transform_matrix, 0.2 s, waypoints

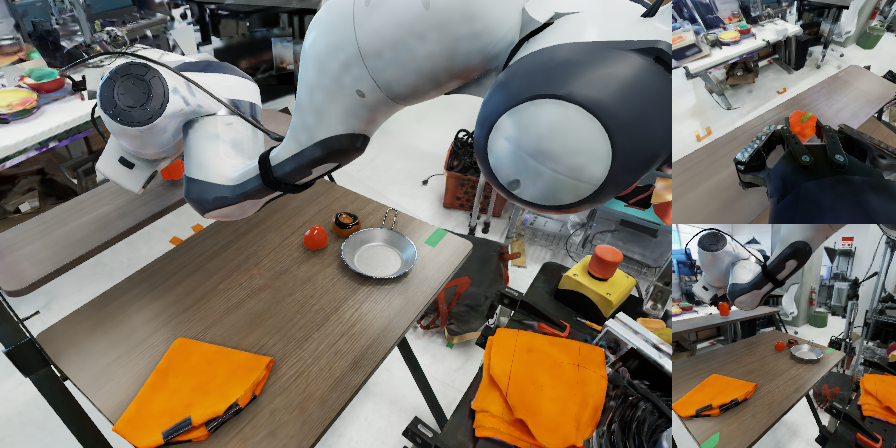R 925 51 175, 65 -40 -64, -52 -85 0, 44. Camera 254 406 586, 50 -60 -62, -77 -64 0
matrix: 0.548 -0.522 0.653 0.925 -0.334 -0.853 -0.402 0.051 0.767 0.002 -0.642 0.175; gripper: 0.044

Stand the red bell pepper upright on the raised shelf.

matrix: 0.559 -0.500 0.661 0.928 -0.322 -0.866 -0.382 0.058 0.764 0.001 -0.645 0.170; gripper: 0.004
